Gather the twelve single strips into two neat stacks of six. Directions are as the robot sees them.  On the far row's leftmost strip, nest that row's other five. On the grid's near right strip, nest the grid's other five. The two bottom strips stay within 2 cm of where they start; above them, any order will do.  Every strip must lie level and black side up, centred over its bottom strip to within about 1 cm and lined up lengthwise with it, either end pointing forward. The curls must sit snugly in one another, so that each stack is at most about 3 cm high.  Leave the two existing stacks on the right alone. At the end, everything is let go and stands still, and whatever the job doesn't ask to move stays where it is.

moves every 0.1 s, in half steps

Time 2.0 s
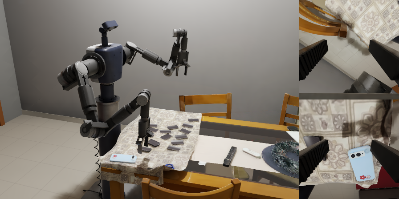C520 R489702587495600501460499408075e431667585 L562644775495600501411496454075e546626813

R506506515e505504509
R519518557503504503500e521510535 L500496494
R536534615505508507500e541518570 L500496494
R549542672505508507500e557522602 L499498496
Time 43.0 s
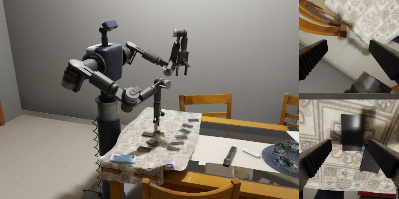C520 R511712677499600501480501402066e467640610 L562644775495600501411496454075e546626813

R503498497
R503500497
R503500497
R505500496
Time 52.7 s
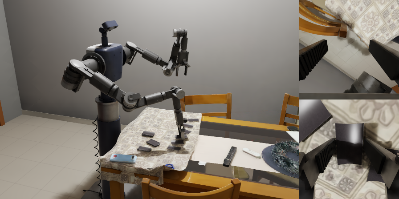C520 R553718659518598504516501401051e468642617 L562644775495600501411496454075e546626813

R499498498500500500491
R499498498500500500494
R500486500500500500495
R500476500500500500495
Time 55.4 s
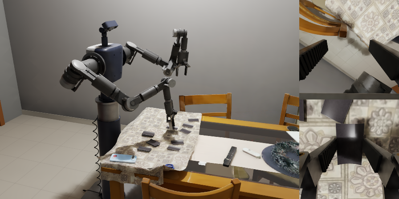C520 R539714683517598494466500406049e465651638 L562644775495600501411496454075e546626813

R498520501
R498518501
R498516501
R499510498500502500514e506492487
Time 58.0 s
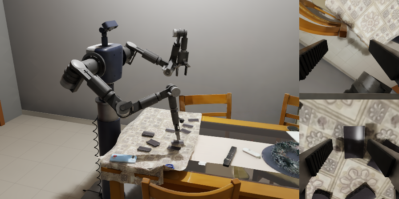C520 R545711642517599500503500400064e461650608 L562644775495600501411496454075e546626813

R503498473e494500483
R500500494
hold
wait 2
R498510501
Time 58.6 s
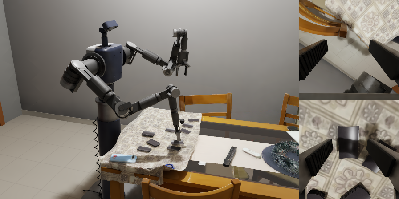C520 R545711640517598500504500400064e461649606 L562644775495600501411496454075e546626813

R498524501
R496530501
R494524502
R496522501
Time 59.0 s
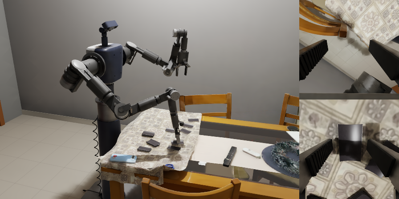C520 R545716641518598501504500400064e459652606 L562644775495600501411496454075e546626813

R498524501
R498518501
R498510501500500500492
R500504500502500499492
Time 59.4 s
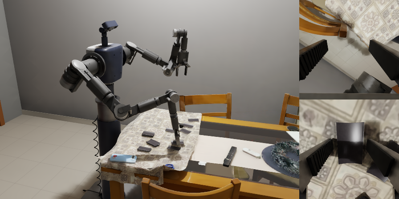C520 R545719641518598501504500400059e458653606 L562644775495600501411496454075e546626813

R500500500500500500487
R499498498500500500494
R500496500500500500490
R499498498500500500494
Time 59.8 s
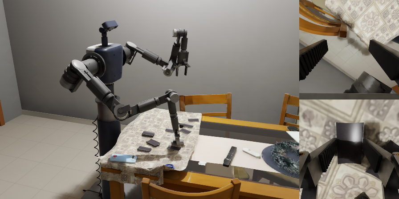C520 R545719640518598501504500400048e458653606 L562644775495600501411496454075e546626813

R500488500500500500495
R500476500
R500460513
R500450523499500498506
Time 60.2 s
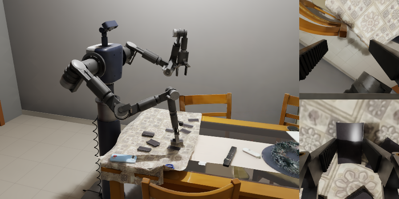C520 R543715641517599501504500400048e459652606 L562644775495600501411496454075e546626813

R502466516
R502488506
hold
hold
R498504511501502502500e502502510
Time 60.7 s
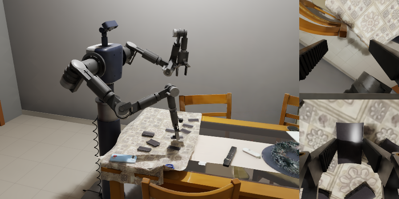C520 R544711644518598501504500400048e460651608 L562644775495600501411496454075e546626813

R491510544501510502500e506510534
R481514586499520503500e508520567
R471514622499526503500e510524596
R466508643501530502500e508524612
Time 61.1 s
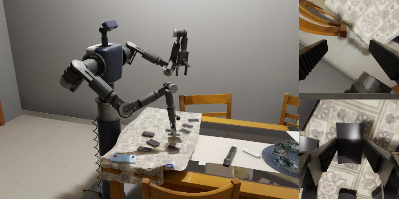C520 R540713661516599496485499401048e462654621 L562644775495600501411496454075e546626813

R463498646502532499500e503518616
R463490635504528499500e497514608
R468486610503522497500e494508588
R478490572501514497500e496502557
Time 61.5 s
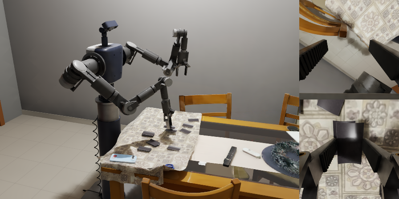C520 R534711684517598494465500406048e462656640 L562644775495600501411496454075e546626813

R490496531e498500524
R498498507
hold
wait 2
R507506497
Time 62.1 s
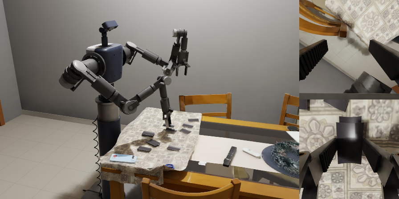C520 R533711686517598494464500407048e462656643 L562644775495600501411496454075e546626813

R517514494
R518514491
R516512492e513484484
R515510494e515482482
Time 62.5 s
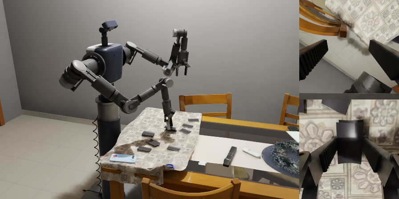C520 R536714686516598495464501407048e462655642 L562644775495600501411496454075e546626813

R513506489498500501500
R504508494
R502512499
R500508500
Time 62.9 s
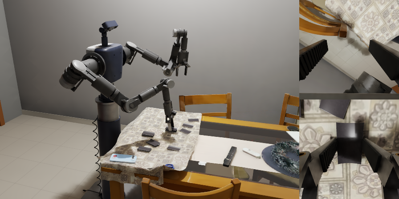C520 R538715685516598494464500407048e464654640 L562644775495600501411496454075e546626813

R500504500501500502514e507492485
R500502500500500500506e508488482
R504494494499500498516
R501492497500500500511
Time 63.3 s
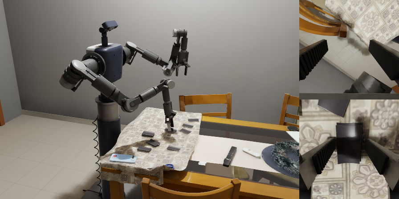C520 R537716685516599494464500407060e465652638 L562644775495600501411496454075e546626813

R499472498500500500509
R500454500
R504468500
R504488500e507488491
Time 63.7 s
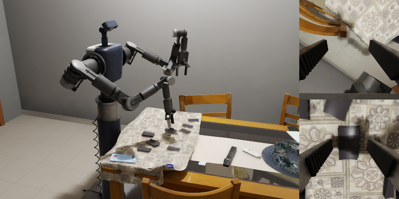C520 R537710685516599494464500407064e466650638 L562644775495600501411496454075e546626813

Re505492492
R502498495
R501500497
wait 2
R503506463500502504500e499502479
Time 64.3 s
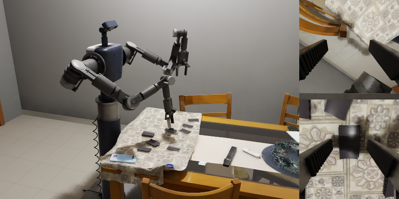C520 R537710684515599494464500407064e466649635 L562644775495600501411496454075e546626813

R510520366503508514500e495506429
R511524261505516519500e485506373
R500514201508522521500e474500343
R487498219507520514500e467492354
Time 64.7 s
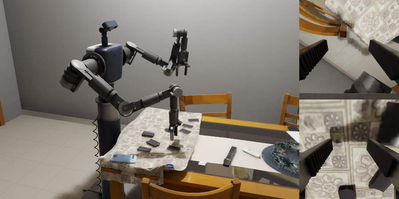C520 R538713637502600498457499410064e463650614 L562644775495600501411496454075e546626813

R485492305507516506500e471492400
R491496414503508503500e486496456
R499498479
hold
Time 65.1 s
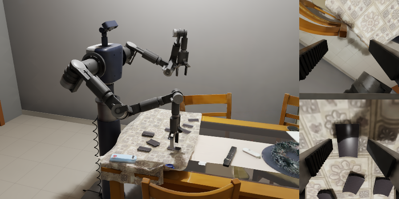C520 R536713620500600500452500412064e460649603 L562644775495600501411496454075e546626813

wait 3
R497512503
R496524506499498498500
R495528508
R496518506
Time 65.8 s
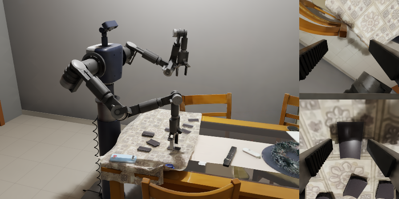C520 R536716621501600500453501412064e459651604 L562644775495600501411496454075e546626813

R498518501
R500522500
R498516501
R498508501500500500492
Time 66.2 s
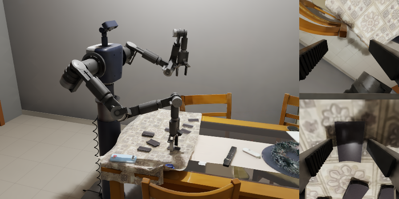C520 R536719621501600500453500412064e459652604 L562644775495600501411496454075e546626813

R498504501500500500492
R498502501500498500486
R498500501500498500491
R496494500501500502490
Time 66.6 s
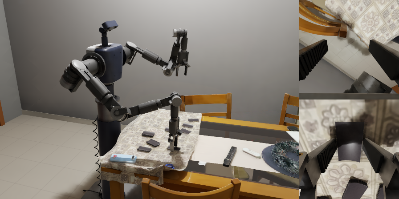C520 R536718621501600500453500412049e458652604 L562644775495600501411496454075e546626813

R496494500501500502493
R499484498500500500495
R500476500
R502462512
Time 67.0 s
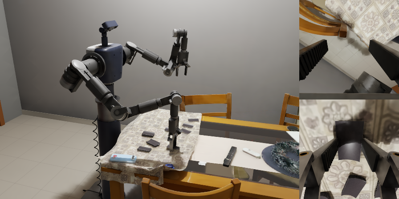C520 R534716621500600500454500411045e459651604 L562644775495600501411496454075e546626813

R502450523
R504466518
R505488507
hold
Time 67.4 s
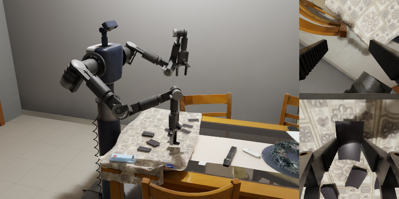C520 R535709624500600500453500411045e461649606 L562644775495600501411496454075e546626813

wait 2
R502506533500498500500e506504521
R501518617501494502500e518512572
R497522708501486502500e527516631
R486514759501482502500e525512666
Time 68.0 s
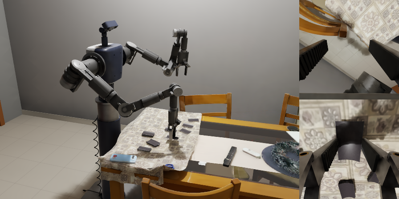C520 R535712651500600499457499410045e464651621 L562644775495600501411496454075e546626813

R477498748502482499500e514502659
R478490675504486499500e504498609
R489492579502494499500e500498547
R497498520
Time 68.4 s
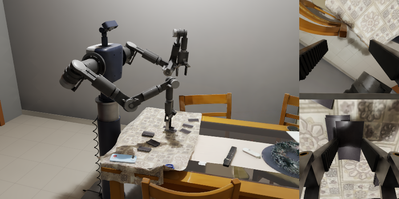C520 R532711680500600500464500407045e466651641 L562644775495600501411496454075e546626813

hold
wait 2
R508506505
R517510511
R516510515
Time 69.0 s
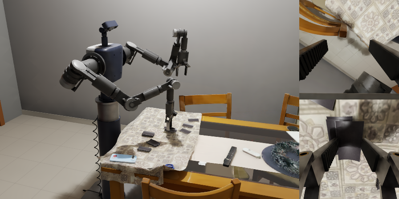C520 R533713681500600500463500407045e466650642 L562644775495600501411496454075e546626813

R516508513
R515508511e511478496
R512506510e512478491
R508508499
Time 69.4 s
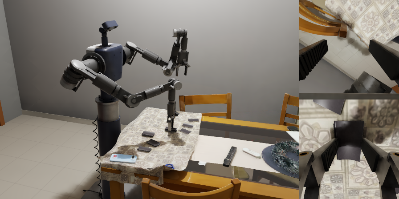C520 R536715684500600500464500407045e468646643 L562644775495600501411496454075e546626813

R502512499
R500510500500500500509
R498504501500500500509
R498498501500500500520e505492485
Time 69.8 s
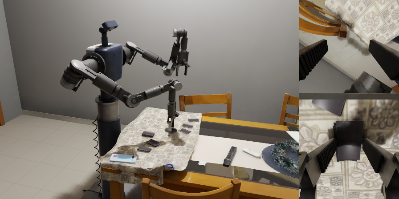C520 R536716684500600500464500407053e469645642 L562644775495600501411496454075e546626813

R500494500500500500515e506488483
R504472492499500498510
R501454497
R502468499
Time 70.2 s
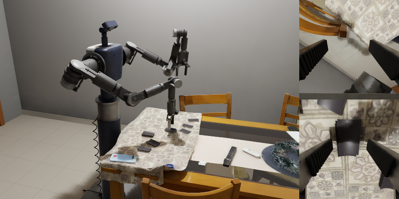C520 R536710684501600500464500407064e470643640 L562644775495600501411496454075e546626813

R504488500
hold
hold
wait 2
R497496491e500502494
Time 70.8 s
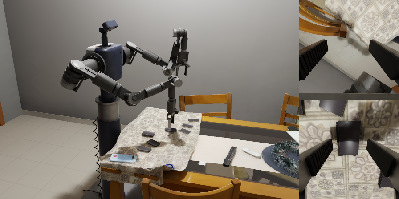C520 R536709683501600500464500407064e470643639 L562644775495600501411496454075e546626813

R489484466503500501500e496512472
R477472432505502502500e487524443
R464464403e479534420
R452458383e470536409
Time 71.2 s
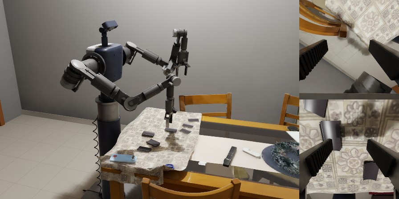C520 R530702669500600502463502407064e467648628 L562644775495600501411496454075e546626813

R442458374e465536406
R438466380497500497500e462532414
R444474401495500498500e465524430
R464486437e478512457
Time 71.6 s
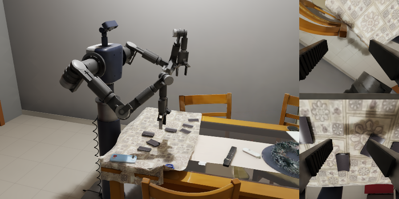C520 R519695648501600500463501407064e461653613 L562644775495600501411496454075e546626813

R486496473e491504482
R496500495
hold
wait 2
L501506485499498503500e500502494
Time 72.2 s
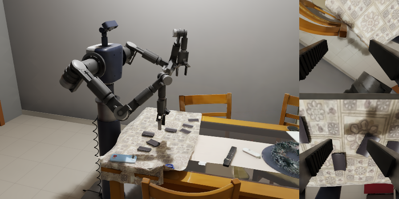C520 R518695646501600500463500407064e460654611 L562644775495600500411495454075e546626812

L502526448496488508500e496508478
L506554402496478512500e492518456
L509582364497470514500e487526437
L508610339499464513500e480530422
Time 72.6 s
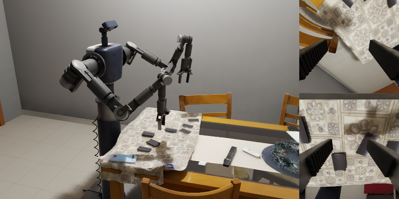C520 R518695646501600500463500407064e460654611 L564653756489599495420488441075e545629805

L509634330502462512500e472534412
L509652336507462506500e464532404
L508660350510464498500e461530406
L505658370512468491500e456526412
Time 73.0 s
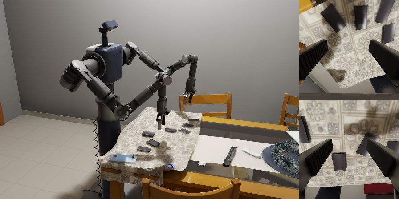C520 R518695646501600500463500407064e460654611 L569688719490599495444490418075e537635785

L501644395510474488500e455522421
L500620421510482486500e460516432
L499588445508490488500e468510448
L496552467504496494500e479504467
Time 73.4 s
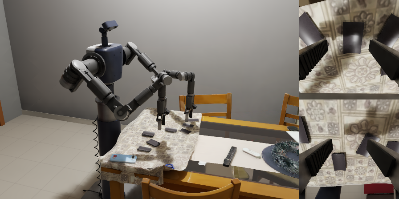C520 R518695646501600500463500407064e460654611 L571710704499600500454500411075e530639773

L497520486e491502488
L499504498
hold
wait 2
L497512499500502500491
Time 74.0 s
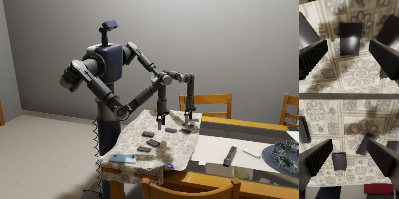C520 R518695646501600500463500407064e460654611 L570712703500600500455500411074e529639771

L492522496500504500491
L490528497500504500493
L495520498e508498510
L498518501e511492511
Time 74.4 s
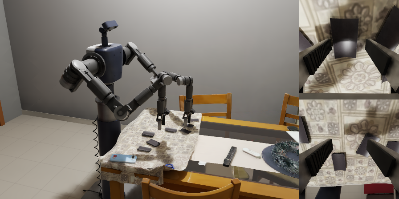C520 R518695646501600500463500407064e460654611 L568717702499600500452499412065e529640772

L507520506
L501516504
L498508501500500500491
L500504500500500500491
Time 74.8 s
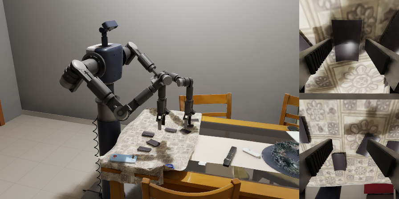C520 R518695646501600500463500407064e460654611 L569718702500600500453500412061e530640772

L500500500500500500486
L498496501500502500491
L498496501500502500489e509492507
L494496502500502500494e510490509
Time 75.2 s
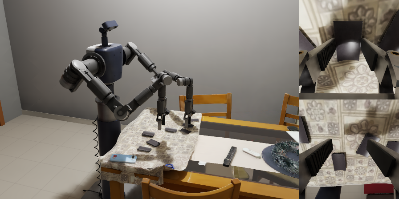C520 R518695646501600500463500407064e460654611 L569717702500600500453500412048e530639773

L500482504502500499495
L501474502
L508460510500500500506
L515448518
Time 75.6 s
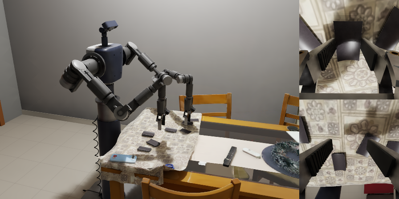C520 R518695646501600500463500407064e460654611 L569712704500600501452501412048e532637774

L514468514
L506490504
hold
hold
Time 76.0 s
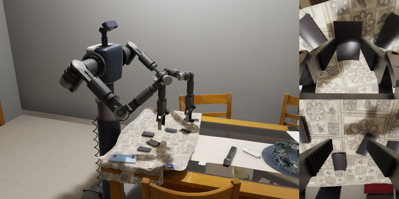C520 R518695646501600500463500407064e460654611 L571708705501600501452501412048e533636776

hold
L506502511500492500500e501506508
L520506537498470501500e505518526
L535510566498450501500e507532547
L545512586500440500500e508536555
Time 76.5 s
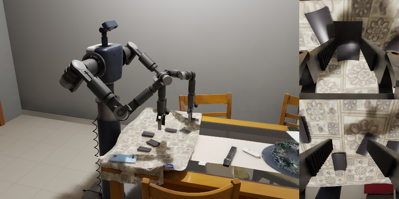C520 R518695646501600500463500407064e460654611 L575709714500600500478500403047e534640782

L542512583500444500500e504532552
L529508560500464500500e503522535
L512504526501486502500e501508515
L502502506
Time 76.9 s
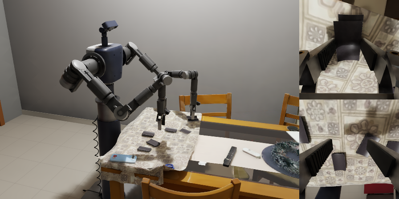C520 R518695646501600500463500407064e460654611 L580711725500600501500501400047e535644788

hold
hold
hold
L507506497
L516512496
